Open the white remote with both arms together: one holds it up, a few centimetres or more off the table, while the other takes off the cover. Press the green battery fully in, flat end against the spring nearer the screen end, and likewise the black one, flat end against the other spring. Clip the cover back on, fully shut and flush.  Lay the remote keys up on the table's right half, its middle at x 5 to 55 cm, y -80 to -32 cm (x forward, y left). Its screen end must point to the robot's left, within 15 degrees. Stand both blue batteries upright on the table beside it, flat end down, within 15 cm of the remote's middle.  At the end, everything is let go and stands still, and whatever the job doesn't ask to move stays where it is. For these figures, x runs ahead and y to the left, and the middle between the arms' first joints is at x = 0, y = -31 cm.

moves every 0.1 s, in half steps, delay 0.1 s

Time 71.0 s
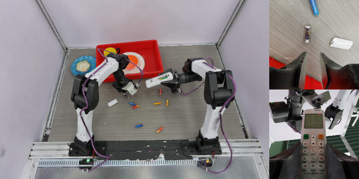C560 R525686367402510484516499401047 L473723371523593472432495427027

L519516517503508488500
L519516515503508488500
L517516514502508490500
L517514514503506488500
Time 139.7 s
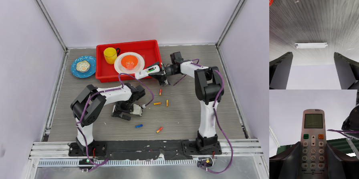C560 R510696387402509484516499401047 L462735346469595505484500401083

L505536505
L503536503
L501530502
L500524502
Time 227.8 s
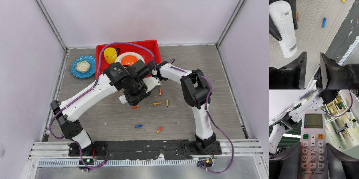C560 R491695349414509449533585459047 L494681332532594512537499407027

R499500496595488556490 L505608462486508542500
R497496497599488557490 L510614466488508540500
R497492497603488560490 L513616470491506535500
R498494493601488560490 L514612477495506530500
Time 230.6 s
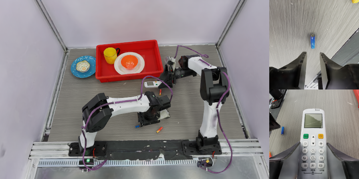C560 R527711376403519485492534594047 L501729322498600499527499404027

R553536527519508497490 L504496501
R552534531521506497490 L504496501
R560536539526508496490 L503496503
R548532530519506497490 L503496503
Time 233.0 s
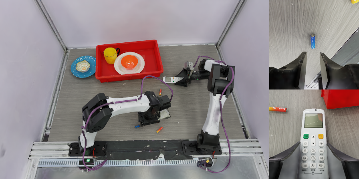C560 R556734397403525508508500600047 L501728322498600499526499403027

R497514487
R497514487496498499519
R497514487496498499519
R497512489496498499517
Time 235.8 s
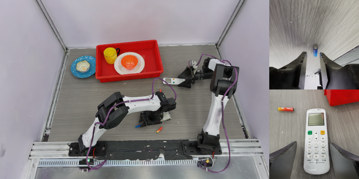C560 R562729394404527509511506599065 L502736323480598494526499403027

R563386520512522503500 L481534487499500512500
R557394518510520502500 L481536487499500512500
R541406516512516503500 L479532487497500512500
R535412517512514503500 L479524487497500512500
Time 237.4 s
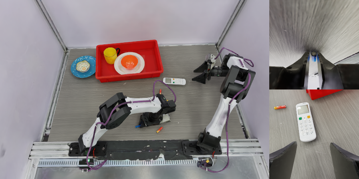C560 R581718396407527526529507595065 L501739322478597494525500403013

R504444516516504500500 L488502497499498506491
R505452514514504501500 L488502497499498506491
R501470506507504504500 L488502497499498506491
R499486504502504507500 L488502497
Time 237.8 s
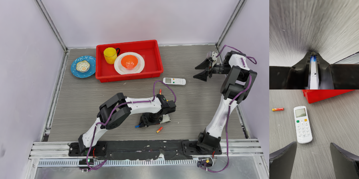C560 R582712398408528528530500595065 L501739322478597494525500403009

R498498501499502506500 L488502497
R496502501 L488502497
R498504500 L490502498
R498506500 L496502501
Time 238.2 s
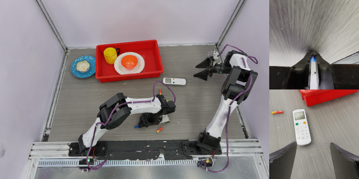C560 R582710398408526530531499595065 L499739322476597493525500403009

R498506500
R498508500
R498508500 L504502501
R500508500 L504502501
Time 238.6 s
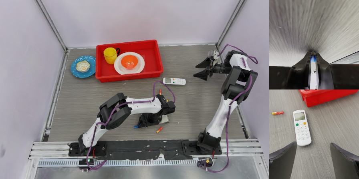C560 R582710398408525530531500595065 L499739321475596493525500403009

R500508500 L504502501
R500506500 L503502503
R500506500 L504502501
R500508500 L504502501
R500508500 L504502501
R500506500 L504502501
R500504500 L504502501
L504502501
L504502501
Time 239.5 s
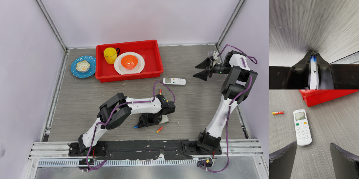C560 R582710398408525530531501595065 L499739321474596493525500403009

L504502501
L504486501
L504470501
L507446506500498490491
L510424511500496482491
L518408521502492467491
L529394532502488451491
L543394542505486439491
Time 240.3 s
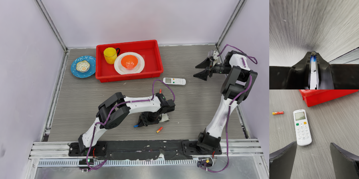C560 R582710398408525530531501595065 L499735323478597493528499404009

L555410546506488434491
L564432549506492434491
L568448550507496436491
L579454556510498433491
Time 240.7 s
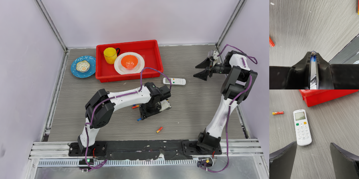C560 R582710398408525530531501595065 L505725330504600495536493407009

L588450563513500429491
L596444571518502428491
L601440576522504427491
L584442560519504441491
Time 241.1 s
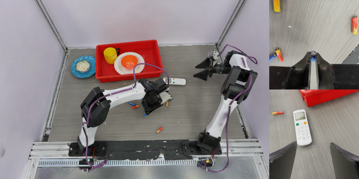C560 R582710398408525530531501595065 L513725338527596498538487408009

L584440562521506441491
L587436567523506440491
L578438560522506446491
L580440567524506444491
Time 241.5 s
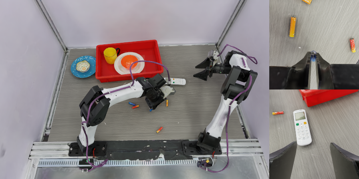C560 R582710398408525530531501595065 L522725346545589504537485408009

L585440572526508443491
L579446565525508447491
L581452571525510447491
L584460576528510445491
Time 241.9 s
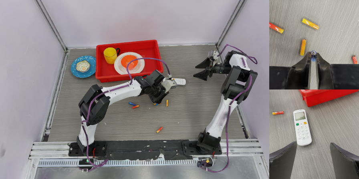C560 R582710398408525530531501595065 L530722354561578511535485408009

L578462568524510450491
L579464573529510447491
L584458576532510444491
L576454566531510450491
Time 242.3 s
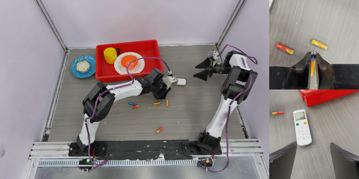C560 R582710398408525530531501595065 L538725363573567515532486406009

L575460566533512448491
L569460562533512448491
L568458560533512448491
L557462551530510454491
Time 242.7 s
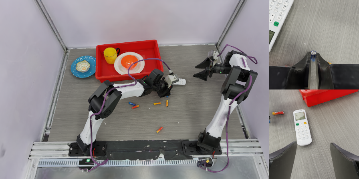C560 R582710398408525530531501595065 L547729370583553518528489405009

L548460541528510460491
L540462530525508465491
L532470522521508472491
L524474518518506476491
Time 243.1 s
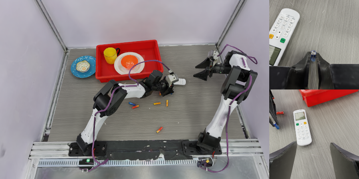C560 R582710398408525530531501595065 L553730375590539520525493403009

L517480516515506481491
L513484515513506482491
L511488513510506484491
L509492513510504486491
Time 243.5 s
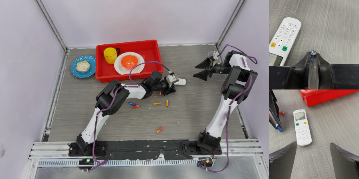C560 R582710398408525530531501595065 L555730377593531520523497403009

L506494510507502489491
L502494507506502493491
L499494506
L499494504
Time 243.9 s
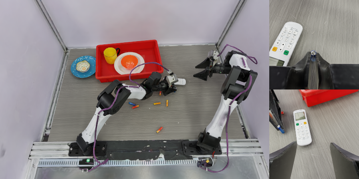C560 R582710398408525530531501595065 L557730378594526520522499402009

L497494503
L497494503
L497494503
L497494503
L497494503
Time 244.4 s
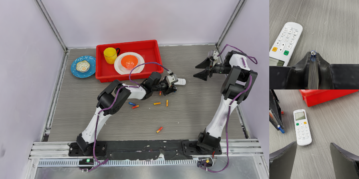C560 R582710398408525530531501595065 L557730378594526520521499402009

L500494502
L500494502
L500494500
L500494500
L502494500
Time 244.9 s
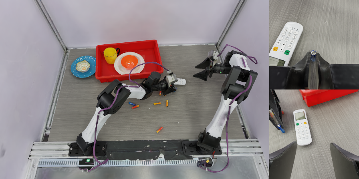C560 R582710398408525530531501595065 L556730378595526520521498402009

L502494500
L502496500
L502496500
L502496500
L502496500
L500496500
L500496502
L500496500
L500496502
L502496500
L502496500
L502500500
L502506500
L502510500
L502514500
L502516500
L502514500
L502514500
L502514500
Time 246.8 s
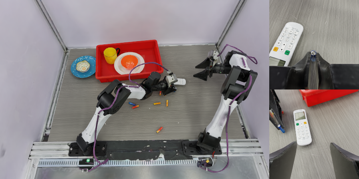C560 R582710398408525530531501595065 L556730378595525520521499402009

L502514500500500500519
L502514500500500500519
L500514500500500500517
hold
L503488503
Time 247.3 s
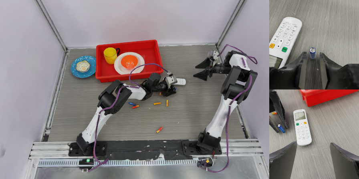C560 R582710398408525530531501595065 L556734378594527520521498402027

L503482503503500495500
L503484503
L504486501
L502490500
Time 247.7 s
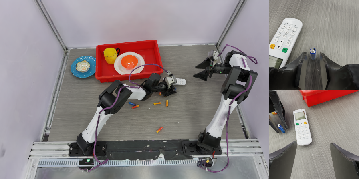C560 R582710398408525530531501595065 L556733378595526520521499402027

L492476498
L484462496
L477446494
L476420496
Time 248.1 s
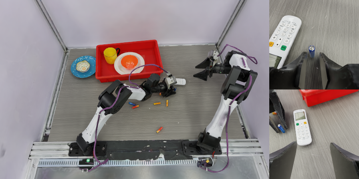C560 R582710398408525530531501595065 L555734378594527520521498402027

L472408497505500503493
L466416494507500514493
L450444484509500531494
L434470476509500546500
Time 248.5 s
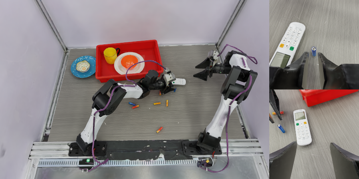C560 R582710398408525530531501595065 L552723378594527521522502402021

L419496470511500554500
L410510466510502560500
L405520460510506562500
L403524458509510564500
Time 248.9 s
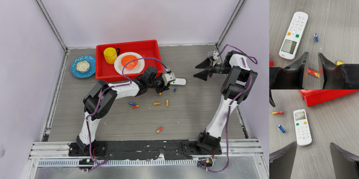C560 R582710398408525530531501595065 L542719376586544524520513403020

L400526455509512564500
L398524452509516564500
L399520449507520564500
L400518445505522563500
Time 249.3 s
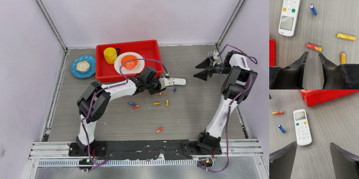C560 R582710398408525530531501595065 L529722372573565524512522403020

L403514443504526561500
L406508446504528559500
L408500449503530556500
L411494453503532556500
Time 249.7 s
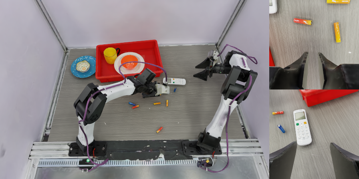C560 R582710398408525530531501595065 L516727367555581519495525403020

L414488454501534554500
L418484457499536553500
L422482458498538551500
L423480461498538551500
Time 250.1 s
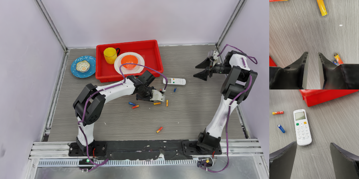C560 R582710398408525530531501595065 L505729362536593513475522406020

L442480467497530538500
L446482468495528536500
L451482472494526534500
L453484474494526534500
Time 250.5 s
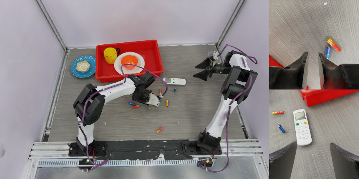C560 R582710398408525530531501595065 L497728360521597508460517410020

L464486477493520527500
L466492477492518525500
L468498478490518524500
L470504478489518526500
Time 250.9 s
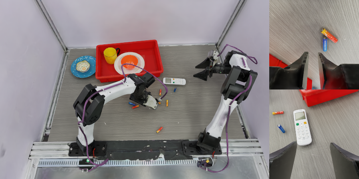C560 R582710398408525530531501595065 L494727359513599507451513414020

L470508478489518526500
L469510476489518528500
L473506477490516524500
L477502478491512520500
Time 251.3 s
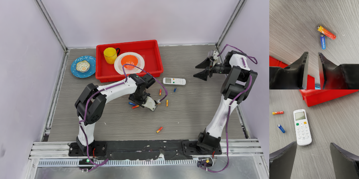C560 R582710398408525530531501595065 L492728359507600505445508417020

L482498479492508517500
L486496482490506514500
L486496480491504512500
L486498480491504512500
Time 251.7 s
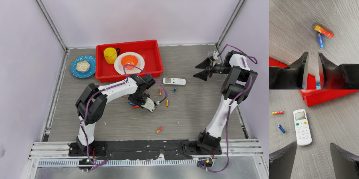C560 R582710398408525530531501595065 L491729358504600505443506418020

L486500480493504511500
L485500484494504509500
L490500489494502507500
L493498496
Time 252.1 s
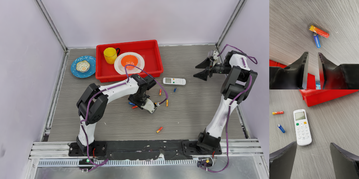C560 R582710398408525530531501595065 L490729356500600502441502419020

hold
hold
hold
hold
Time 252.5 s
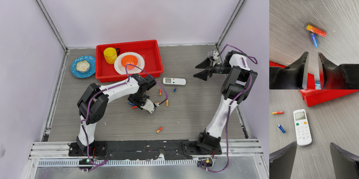C560 R582710398408525530531501595065 L489728356498600500441499419020

hold
L497510503508488508500
L495520503514480520500
L493528504520470529500
L493530502523464532500
L489528502520466528500
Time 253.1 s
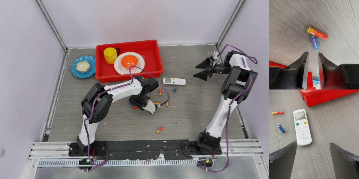C560 R582710398408525530531501595065 L489732356490599504446498416020

L485524503520470521500
L487524503513478514500
L491524502510486509500
L498518501507492504500
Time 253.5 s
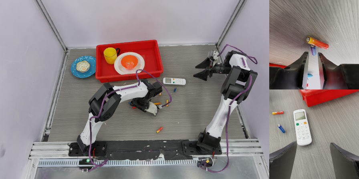C560 R582710398408525530531501595065 L488737356478597508455498410020

L501518502506494501500
L502520500506496499500
L500524498504496499500
L499526498504496501500
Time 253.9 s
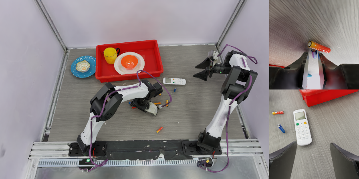C560 R582710398408525530531501595065 L488738357478597510457499410020

L495522495
L495518495
L493518494
L495516495
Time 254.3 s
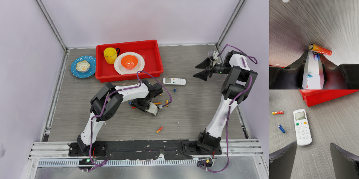C560 R582710398408525530531501595065 L488739357478597510457500410020

L493510494501496502480
L495504495501496502480
L495504495501496502488
L495504495502496500491
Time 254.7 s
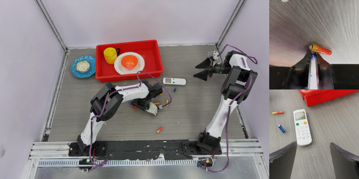C560 R582710398408525530531501595065 L488739357478597511457500410009

L497504495502496500491
L495504495501498502491
L495504495
L495504495
L497504495
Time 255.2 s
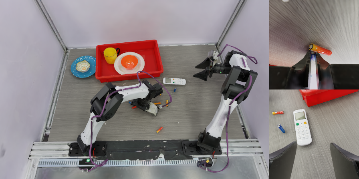C560 R582710398408525530531501595065 L488739357478597511457500410009

L497504495
L497504495
L497504495
L497504495
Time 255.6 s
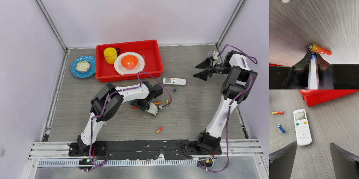C560 R582710398408525530531501595065 L488739357477596512458501409009

L497504495
L497486497
L497468497
L497452497
L497436497
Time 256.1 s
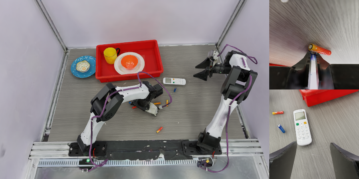C560 R582710398408525530531501595065 L487739357476596512458501409009

L514424503505494489491
L527414507513490479491
L545412509523484466491
L559410510529480458491
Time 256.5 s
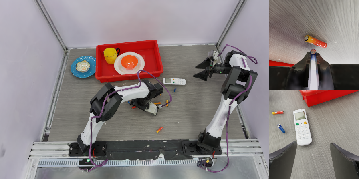C560 R582710398408525530531501595065 L487735356475596511460500408009

L575418514531476450491
L584430518532474446491
L591440524530472444491
L595444525531472442491
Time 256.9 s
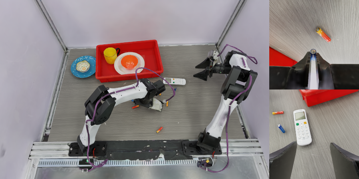C560 R582710398408525530531501595065 L494728356490597520472517406009

L600446529529472439491
L604444530528474437491
L608444531524474434491
L610444531522474433491
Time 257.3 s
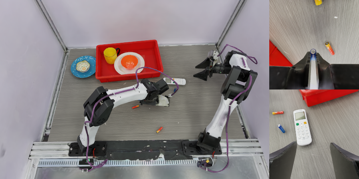C560 R582710398408525530531501595065 L505726358506595530489531406009

L614444532523474431491
L619444533521476431491
L623444534520476429491
L627444535518478428491
